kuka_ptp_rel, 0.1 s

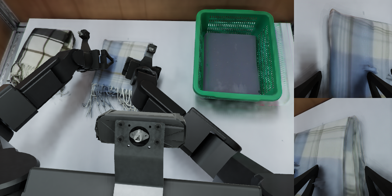R joints -25 -8 52 -73 -48 -54 19, 491 93 31, 74 20 -65, -9 -92 -39, 80. L joints 33 -41 -51 81 80 18 -41, 501 238 32, 46 -37 -81, -6 -92 39, 76. Camera 23 -32 809, 40 10 -91, 9 -99 -7

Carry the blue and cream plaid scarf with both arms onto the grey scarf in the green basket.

R: PTP_REL {A1 -0.07, A2 0.02, A3 0.04, A4 -0.06, A5 -0.01, A6 -0.07, A7 0.08}
R: GRIP(77.0)
L: PTP_REL {A1 0.00, A2 -0.02, A3 0.03, A4 -0.10, A5 -0.01, A6 -0.11, A7 -0.01}
L: GRIP(75.5)
